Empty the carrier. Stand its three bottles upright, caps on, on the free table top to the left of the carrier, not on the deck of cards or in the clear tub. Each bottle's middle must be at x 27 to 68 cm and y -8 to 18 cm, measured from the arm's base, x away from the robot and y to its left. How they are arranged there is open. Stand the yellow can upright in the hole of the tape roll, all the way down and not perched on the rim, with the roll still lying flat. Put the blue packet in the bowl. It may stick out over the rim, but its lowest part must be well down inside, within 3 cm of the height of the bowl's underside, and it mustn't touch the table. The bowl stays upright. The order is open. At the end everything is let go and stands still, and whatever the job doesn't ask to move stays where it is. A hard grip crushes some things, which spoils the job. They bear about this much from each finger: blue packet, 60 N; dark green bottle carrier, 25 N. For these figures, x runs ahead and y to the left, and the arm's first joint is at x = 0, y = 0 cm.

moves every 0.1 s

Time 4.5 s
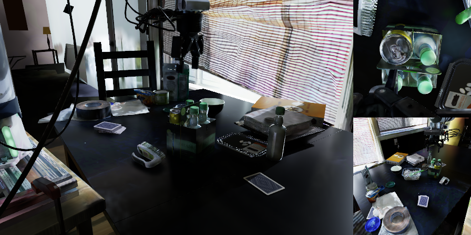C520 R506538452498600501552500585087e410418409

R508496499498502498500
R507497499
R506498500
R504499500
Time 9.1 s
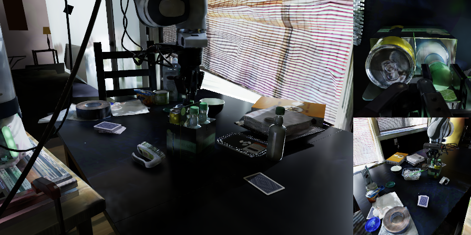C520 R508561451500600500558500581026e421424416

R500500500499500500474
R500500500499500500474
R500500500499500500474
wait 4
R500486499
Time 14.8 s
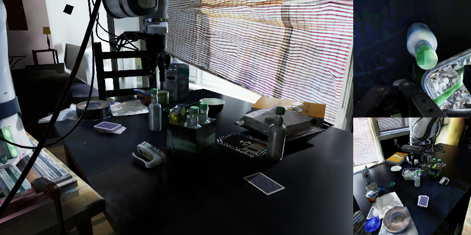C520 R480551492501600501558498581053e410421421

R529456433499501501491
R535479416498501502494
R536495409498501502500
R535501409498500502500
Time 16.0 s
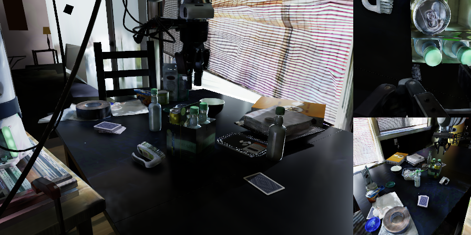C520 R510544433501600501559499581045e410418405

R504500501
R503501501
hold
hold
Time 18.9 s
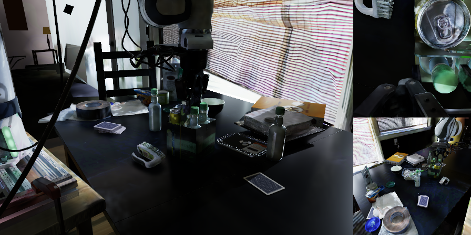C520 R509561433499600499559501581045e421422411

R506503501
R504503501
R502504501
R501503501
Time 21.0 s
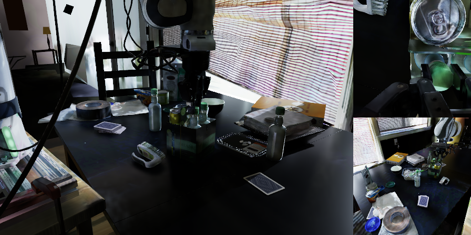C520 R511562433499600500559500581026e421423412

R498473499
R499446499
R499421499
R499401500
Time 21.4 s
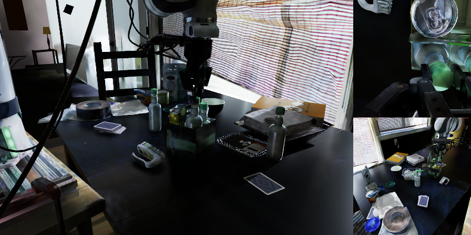C520 R512551433497600499558503581026e417421409

R497393500501501497490
R495392499501501497490
R494396499
R485407508
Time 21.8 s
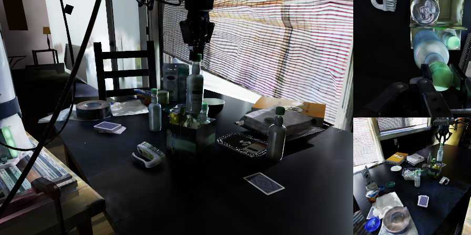C520 R511521433498600500559501581026e404416401

R477416517
R459450534
R445479547
R435504554
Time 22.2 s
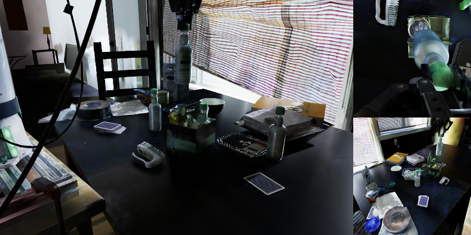C520 R501505443497600500559501581026e394414397

R429518555
R428523554
R430522553501500496490
R434529551502501495490
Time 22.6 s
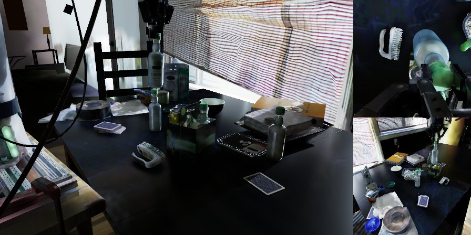C520 R480512461496600496558505581026e388414396

R436535550503501495490
R446552542504502496490
R455565535505502497490
R471578522505502498490
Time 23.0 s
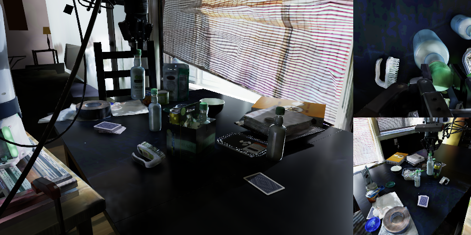C520 R464527473499600496557504582026e387414398

R484587513504502498490
R494585507504502499490
R498579506503502499490
R499560505503502499490
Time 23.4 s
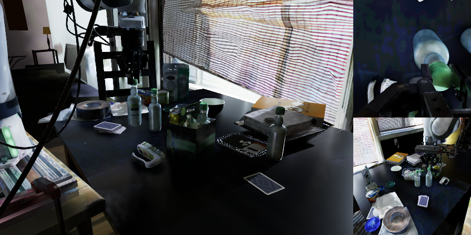C520 R460552474498600497558504581026e396415407

R500543505503502498490
R500527504503501498490
R499517502503501497490
R499508501503501497490
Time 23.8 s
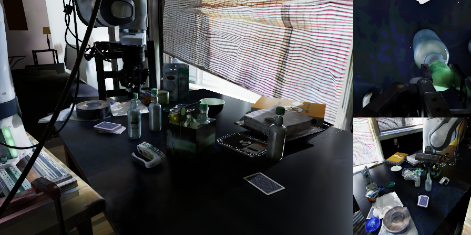C520 R460562474497600497558504581026e402417413

R499502501503501497490
R499501501503501497490
R499501501503501497490
R499501501503501497528
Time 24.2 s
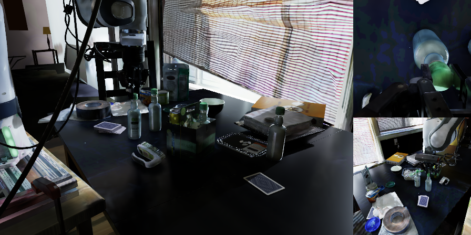C520 R460562474497600497558504581026e403417414

R499501501503501497528
R498501500503501498528
R498500500502500498520
R498499500502500499510
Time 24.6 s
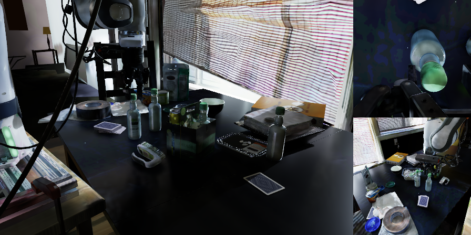C520 R460563474499600499559501581053e403417414

R498498500
R498497500
R498497500
R499497500
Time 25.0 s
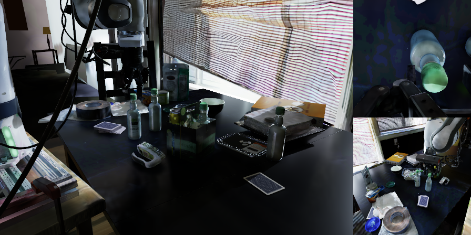C520 R460563474500600500559500581054e402417413

R499498500
hold
hold
hold
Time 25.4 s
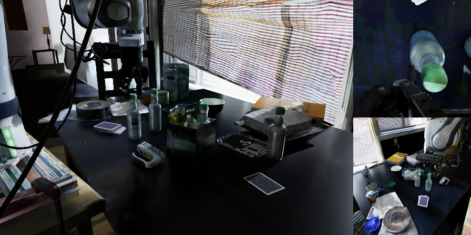C520 R460562474500600500559500581054e402417413

hold
hold
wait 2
R500487500
R501473500
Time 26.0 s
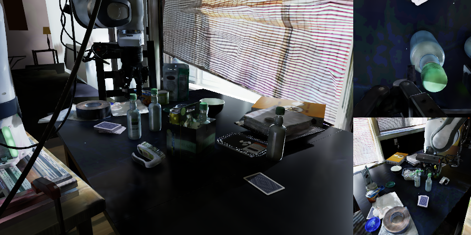C520 R460562474500600500559500581054e400416412

R508450495
R517430491
R540439479499500500491
R560457467500501500491
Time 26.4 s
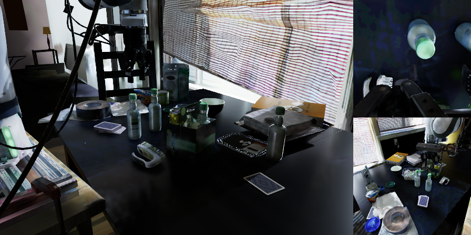C520 R463548473500600500558500581051e394415405

R575480458499501500494
R583497453
R586505454497500501500
R588508457496499502500
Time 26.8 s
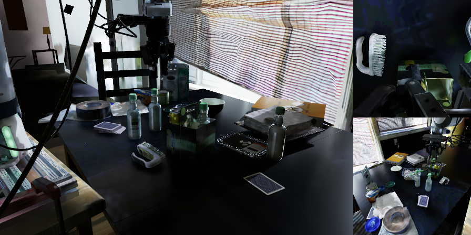C520 R484541460501600503559497580045e397415403

R589509459496499502500
R590509460496499502500
R578509466496500502500
R566509473497500503500
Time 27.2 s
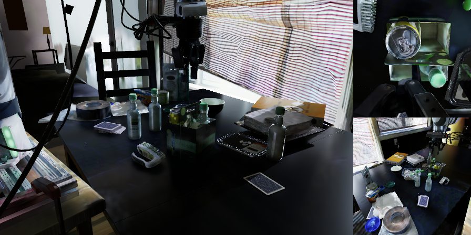C520 R510542446502600502559497581045e411418408

R544508485497500503500
R527507494497500502500
R515505499498500502500
R509504500
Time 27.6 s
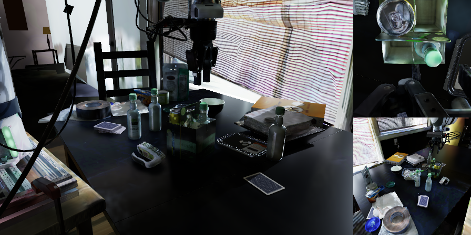C520 R517543443501600501559498581045e417420410

R507503500
R507503499
R507503499
R505503499
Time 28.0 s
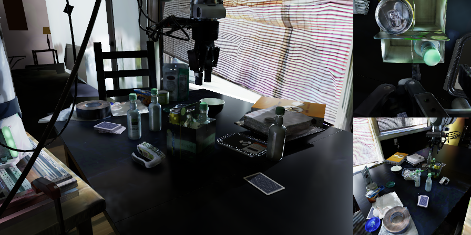C520 R518543443500600501559500581045e418421411

R503502499
hold
hold
hold
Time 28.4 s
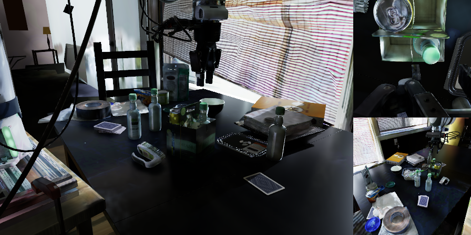C520 R519544443499600500559501581045e419422411

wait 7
R499511499
R499522499
R499538499
R501551500
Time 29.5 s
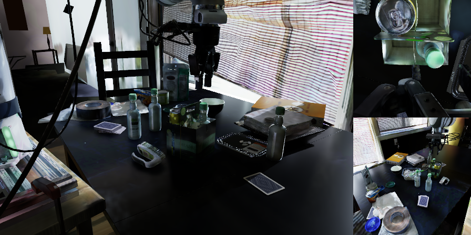C520 R518548443498600499559502581045e421422412

R503553501
R504549501
R504534502
R504520503
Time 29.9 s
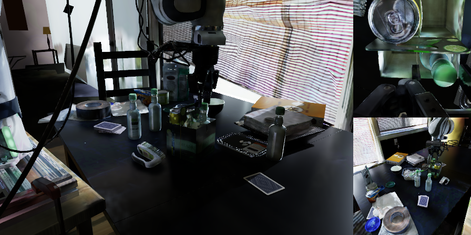C520 R518560442497600498559503581045e426426415

R504510504
R504505504501499497500
R504504504501499497500
R502504503
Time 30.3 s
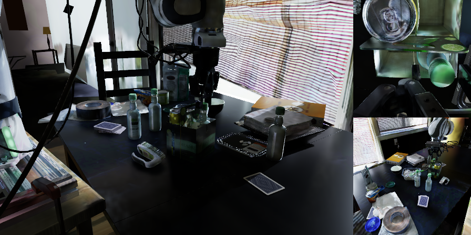C520 R519561442499600499559502581045e427426416

R500505502
R499504501
R499503501
hold
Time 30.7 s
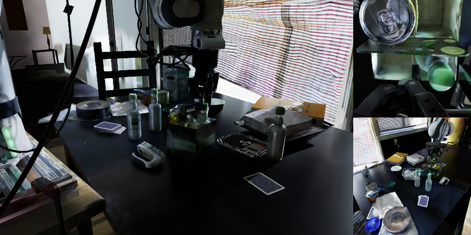C520 R518562443500600499558501581045e427427416

hold
hold
hold
R500499500500500500460
R500499500500500500460
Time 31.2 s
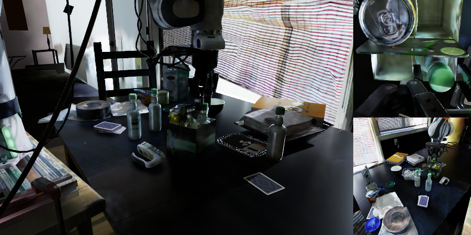C520 R518562443500600499558501581037e427427416

R500499500500500500460
R500499500500500500467
R500499499500500500474
R500499499500500500474
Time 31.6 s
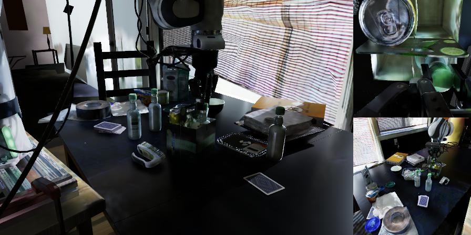C520 R518562443500600499558501581026e427427416

R500499499500500500474
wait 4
R500485500
R500471500
R500444500
R499421499
R498403498
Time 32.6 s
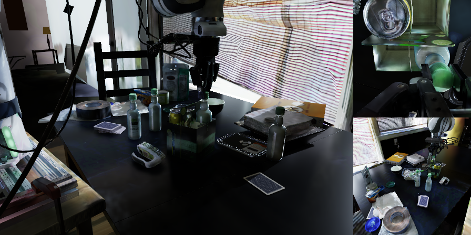C520 R519550444500600501558499581026e422423413

R498395495
R497395494
R497398493497502501490
R487409502497502501490
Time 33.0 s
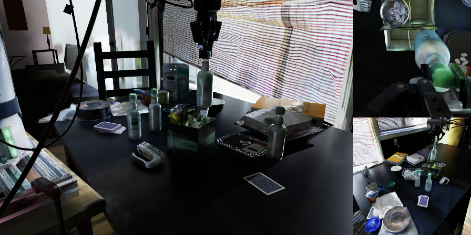C520 R519520445500600503557497582026e410418406

R478419512496502501490
R460455528495502501490
R446485542495503500490
R437511549495503500490
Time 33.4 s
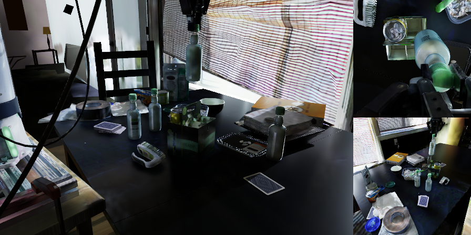C520 R508506455499600503557498582026e402415403

R431526550495502500490
R435536545496502499490
R440543541497502497490
R452556531497503497490
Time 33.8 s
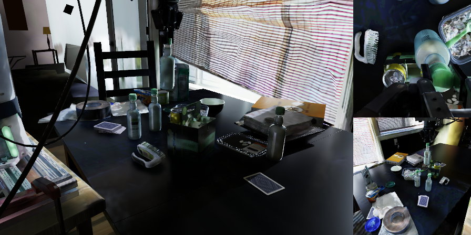C520 R488518471497600501557501582026e397415404

R461566524498503497490
R476577512498503497490
R488585506498503498490
R498583501498502498490
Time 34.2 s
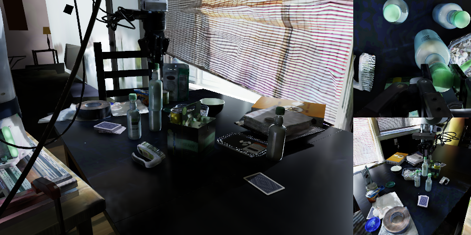C520 R479540476499600501557500582026e400416408

R503579501498502499490
R504560502
R504544502
R502528501
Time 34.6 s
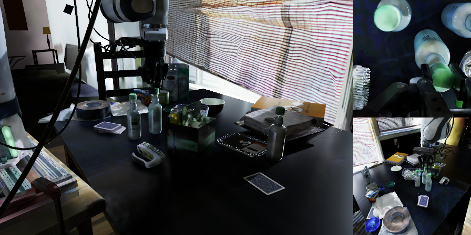C520 R478559475498600500558501582026e409419416

R500518500
R500509500
R500504500
hold
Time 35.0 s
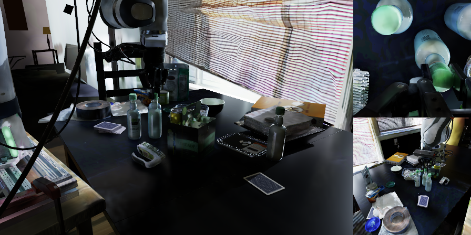C520 R478563475498600500558501582026e411420418

R502500501
R502499501499502498528
R502499501499502498528
R501500501499501498528
